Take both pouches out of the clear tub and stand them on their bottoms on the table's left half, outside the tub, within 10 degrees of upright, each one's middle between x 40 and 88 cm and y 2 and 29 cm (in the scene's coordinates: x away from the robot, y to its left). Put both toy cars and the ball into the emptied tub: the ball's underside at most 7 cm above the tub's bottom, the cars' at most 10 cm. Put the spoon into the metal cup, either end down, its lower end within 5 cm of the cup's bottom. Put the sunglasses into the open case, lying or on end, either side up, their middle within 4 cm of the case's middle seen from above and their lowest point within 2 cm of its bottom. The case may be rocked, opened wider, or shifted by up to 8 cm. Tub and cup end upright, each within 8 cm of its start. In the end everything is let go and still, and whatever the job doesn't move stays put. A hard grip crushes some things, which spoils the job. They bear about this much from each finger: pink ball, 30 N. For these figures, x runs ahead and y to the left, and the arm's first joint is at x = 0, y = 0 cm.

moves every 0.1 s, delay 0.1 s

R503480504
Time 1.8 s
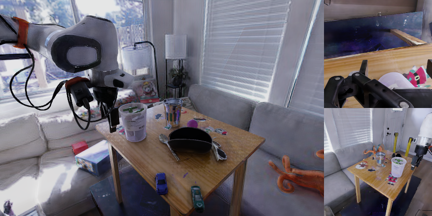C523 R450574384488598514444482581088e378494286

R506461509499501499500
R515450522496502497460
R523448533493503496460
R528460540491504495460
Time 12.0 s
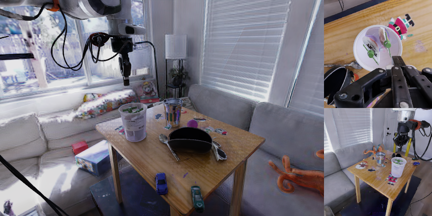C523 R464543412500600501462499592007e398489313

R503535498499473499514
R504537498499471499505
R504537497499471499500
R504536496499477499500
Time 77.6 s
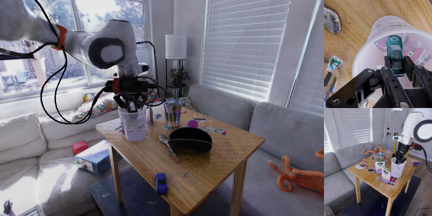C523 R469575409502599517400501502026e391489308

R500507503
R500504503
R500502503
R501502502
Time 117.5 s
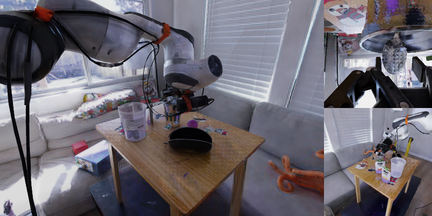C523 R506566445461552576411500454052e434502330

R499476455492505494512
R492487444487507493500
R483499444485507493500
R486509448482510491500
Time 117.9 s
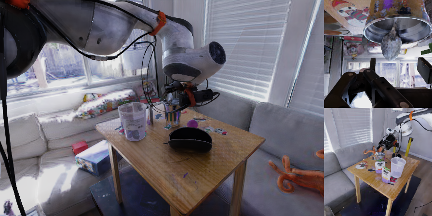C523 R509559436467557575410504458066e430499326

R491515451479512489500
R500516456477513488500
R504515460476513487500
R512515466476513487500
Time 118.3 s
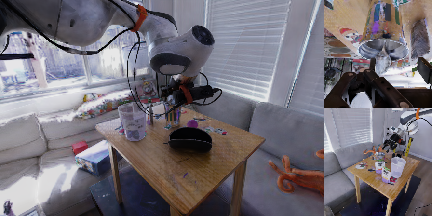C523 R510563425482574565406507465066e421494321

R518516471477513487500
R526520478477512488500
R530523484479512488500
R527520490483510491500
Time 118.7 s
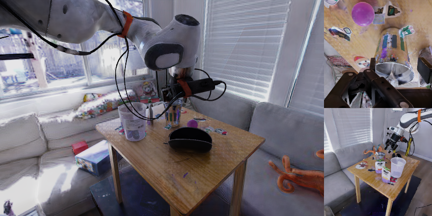C523 R516567418500588547405514473066e418493321

R527519498487508493500
R527516502490506495500
R526514503491505496500
R524512503492505497500
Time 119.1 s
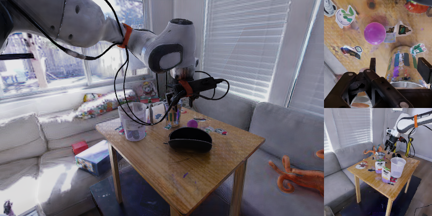C523 R523572417509593535404518477066e421494324

R521510503493504497500
R518508502494504497500
R515507501495504497500
R514506500496504498500
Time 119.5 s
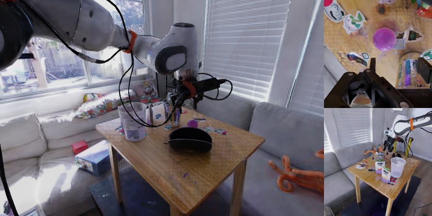C523 R528575418512595530404519478066e425497327

R513505499496504498500
R514505499495503498500
R512504498496503498500
R509503498496503498500
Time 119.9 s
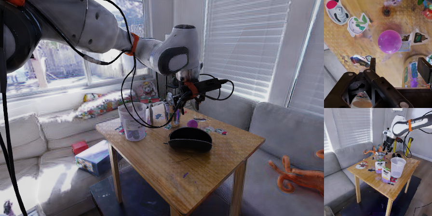C523 R530577419513595528404520478066e427498328

R506502497497503499500
R505501496497503499500
R504500496498503499500
R504501495498503499500
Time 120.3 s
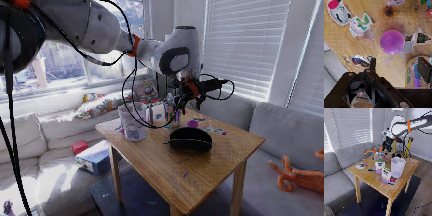C523 R531577419514595527404520479066e428498329

R503501496
R502501498
hold
hold
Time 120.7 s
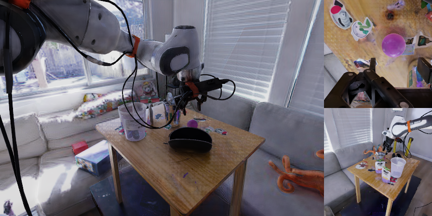C523 R532577418515596525404521480066e428498329

hold
hold
R500514500
R501525501
R501529501
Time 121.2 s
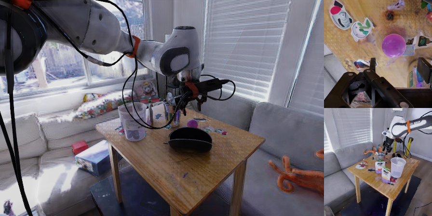C523 R532578418515596525404520481066e428499330

R501531502
R500527503
R500522503
R499518503
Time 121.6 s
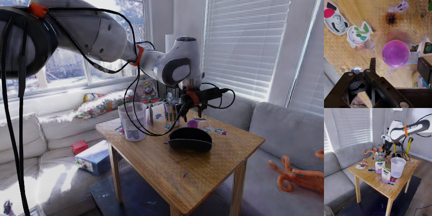C523 R534587419515596524404520481066e431501332

R499514502
R498512501
R498509500
R498509500
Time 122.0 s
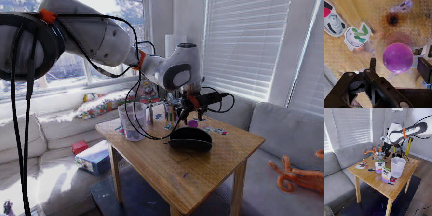C523 R534591421515596524404520481066e432502333

R498509500
R498510500
R497508500
R497506499
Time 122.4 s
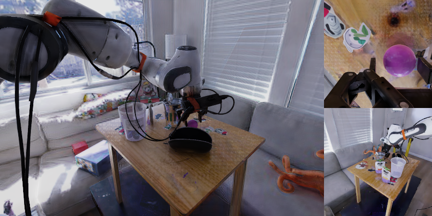C523 R535593421515596524404520481066e433503334

R496503499
R496502498
R496501498
R496501498
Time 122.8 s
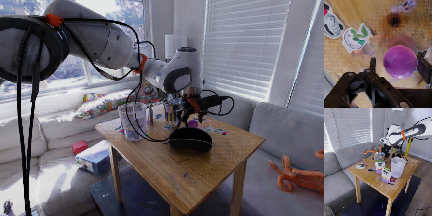C523 R535594421515596524404520481066e433503334

R496501498
R496500498
R496498498
R496497498
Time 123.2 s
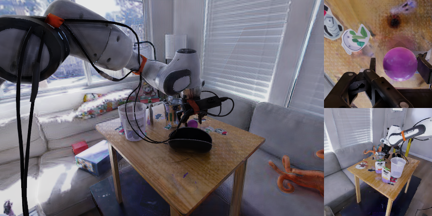C523 R535595421516596525404521481066e433503334

R496496499
R497497499
R498499500
hold
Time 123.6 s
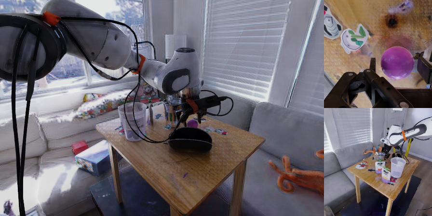C523 R534594421516596525404521481066e432502334

hold
hold
hold
hold
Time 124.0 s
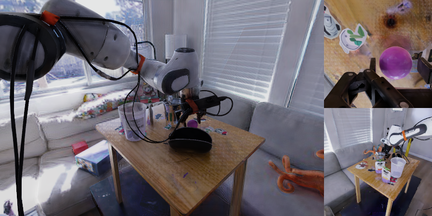C523 R533594421516596525404521480066e432502333

hold
hold
hold
hold
R501500501500500500479
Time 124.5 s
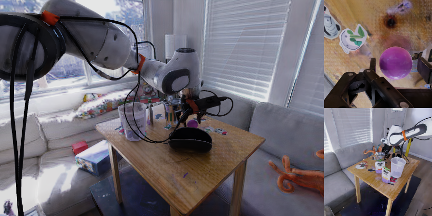C523 R533594421515596525404521480066e432502333

R501500501500500500479
R502500501500500500482
R502500501500500500492
hold
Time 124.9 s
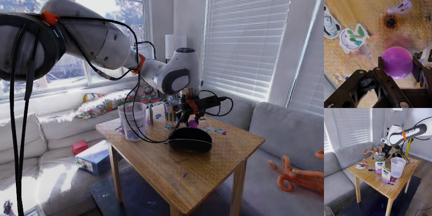C523 R533594421515596525404521480044e432502333

hold
hold
hold
hold
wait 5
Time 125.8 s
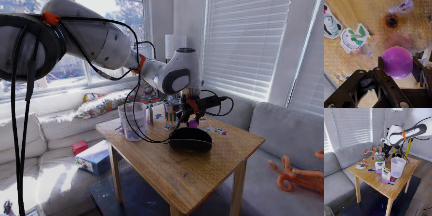C523 R534594421516595525404521480044e433502334

hold
R497478497
R495456494
R491435492
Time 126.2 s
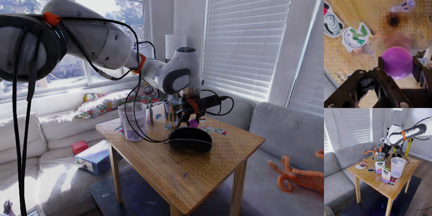C523 R535593421516595526404521480044e432502333

R487422490498500501500
R483418489
R482421490497500502500
R470431488495501502500
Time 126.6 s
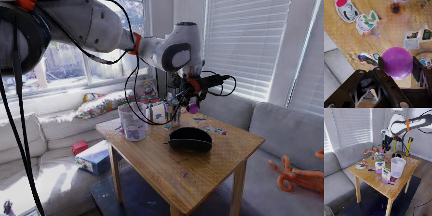C523 R533571421515595527405521479044e428499330

R459440487493501503500
R452458486492502503500
R448471485491503503500
R448481484491503503500
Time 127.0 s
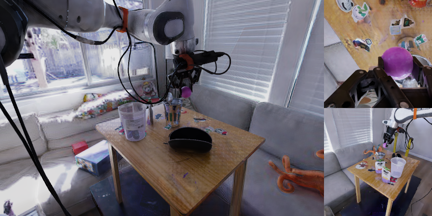C523 R523553420512596524405518476044e423496327

R448490481491504503500
R447496479490504502500
R445499477490504502500
R459501479492504501500
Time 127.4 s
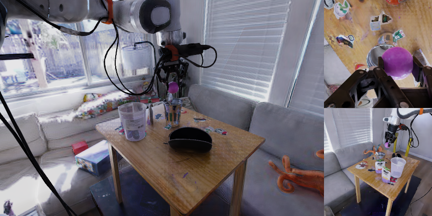C523 R509549419507598519404512474044e417493324

R458502478492504501500
R456503477492504501500
R450504476491504501500
R461503478493504500500
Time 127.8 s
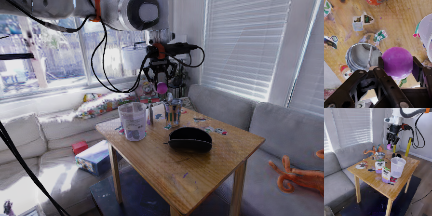C523 R497549417504599514404508473044e412492321

R459504478493504500500
R458506476492504500500
R455507476491504501500
R462506478492504500500
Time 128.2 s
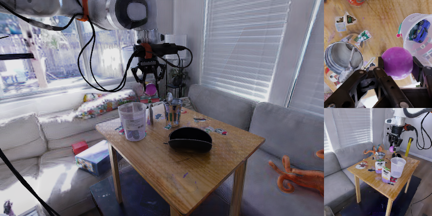C523 R486550415501600510404504472044e407490318

R468508479493504499500
R474511479494505498500
R477513479494505498500
R479512480494504498500
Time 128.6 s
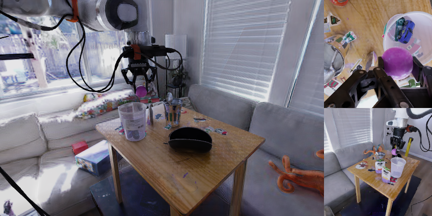C523 R477551414499600506404501472044e403490316

R483510482495504498500
R485508483496504498500
R487507483496504498500
R488506484496504498500
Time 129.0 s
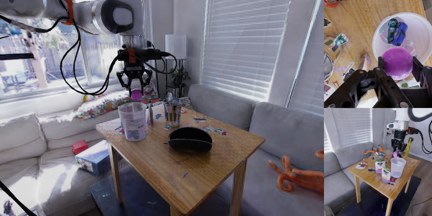C523 R473554412498600504404499471044e401489315

R488506485496505498500
R488506486496505498500
R490505486497504497500
R493503486497504497500
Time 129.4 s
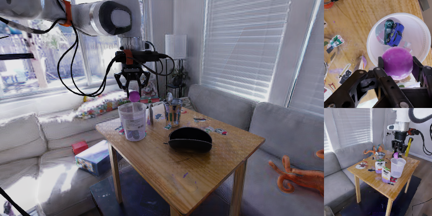C523 R470556412498600503404499472044e400489314

R495502486497504497500
R496501487497504497500
R497501487497504497500
R497501487497504497500
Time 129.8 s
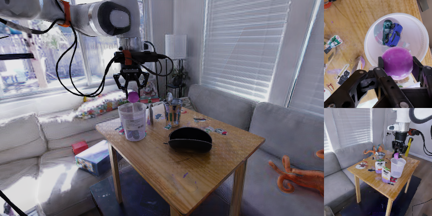C523 R470556411498600502404498472044e400489314

R497501489498504497500
R497500491499503498500
R499500495
R501500498
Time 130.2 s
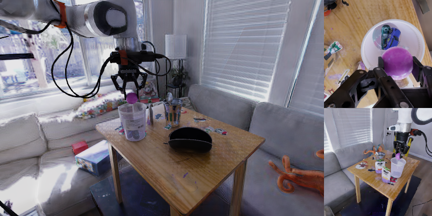C523 R468556409500600500403500475044e398489312

R502501500
R503501502
R503501503
R502501503
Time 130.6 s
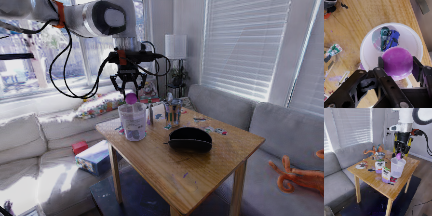C523 R468556408500600500403500476044e397489311

R502501504
R501501504
R501501503
R501501502
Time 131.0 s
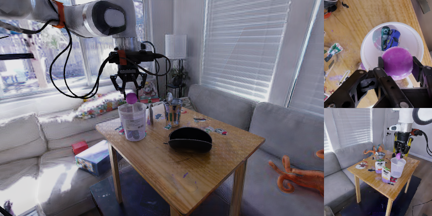C523 R468556408501600500403501476044e397489311

R501501502
hold
hold
hold
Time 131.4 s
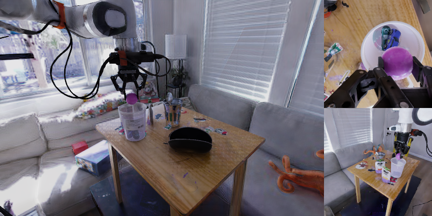C523 R469556408501600500403501476044e398489311

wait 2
R501513500
R501525500
R500530500
R499533498
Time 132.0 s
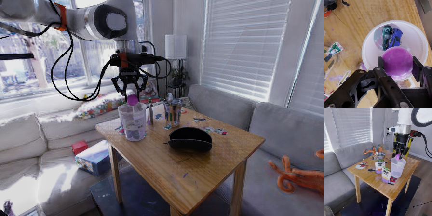C523 R469559409501600501403501476044e398489312

R498529497
R498525496
R497520496
R497517496
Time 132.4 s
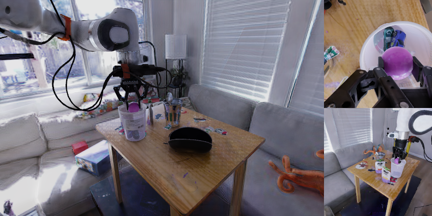C523 R469568409500600500403500476044e399489313

R497514497
R498511497
R498510497
R498510497
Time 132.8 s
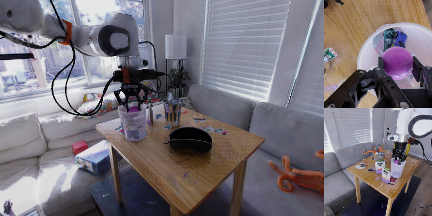C523 R469571409500600500403500476044e399489313

R498512497
R498511497
R498508497
R498505497
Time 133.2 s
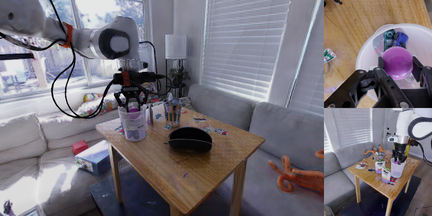C523 R469573409500600500403500476044e399489313

R498503497
R499503497
R499503497
R499502497
R499501497
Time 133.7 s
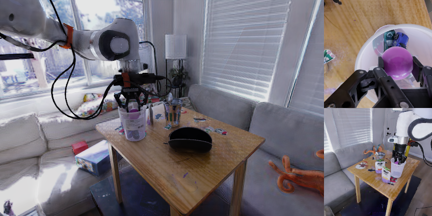C523 R469574409500600500403500476044e399489313

R499500498
R499499498
R499498498
R499498498
R499498498
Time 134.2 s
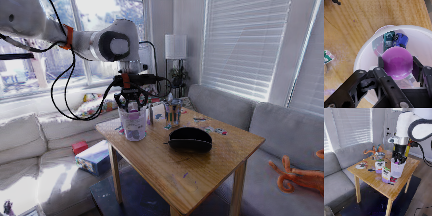C523 R469575409500600500403500476044e399489313

hold
hold
hold
hold
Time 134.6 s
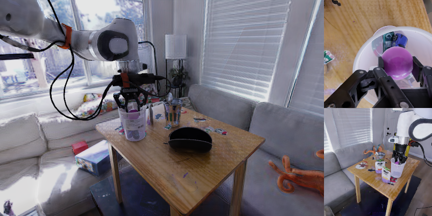C523 R469574408501600500403501476044e398489312

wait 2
R501501501500499500508
R501501501500499500508
R501501501500499500505
hold
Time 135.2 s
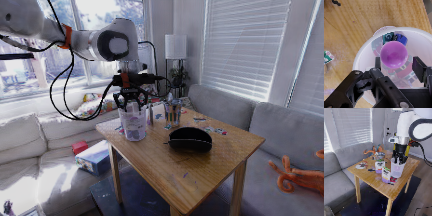C523 R469574408501600500403501475053e398489312

hold
hold
hold
hold
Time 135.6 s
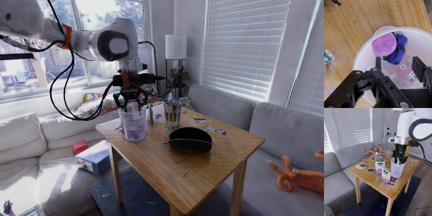C523 R469575408501600501403501475052e398489312

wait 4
R500476501
R500452501
R500430500
R498416498
R497435497
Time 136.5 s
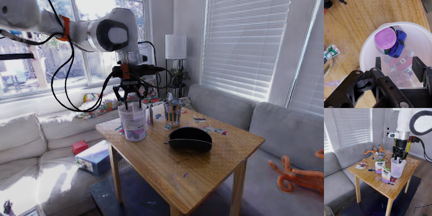C523 R470564409501600501403502475052e398489312

R497460497
R497483497498500502500
R497495497497500502500
R497498497497500502500
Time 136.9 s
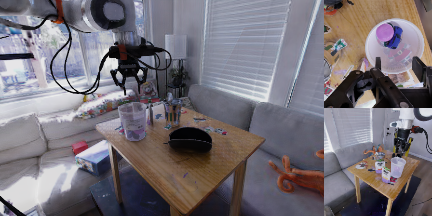C523 R469551409502600502403503475052e397489311

R498497499
R499496500
R500497500
hold
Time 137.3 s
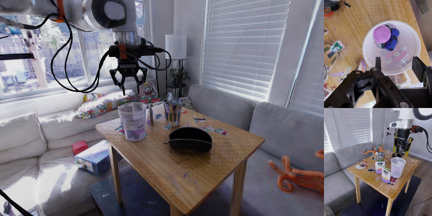C523 R469551408500600500403500475052e398489312

hold
hold
hold
hold
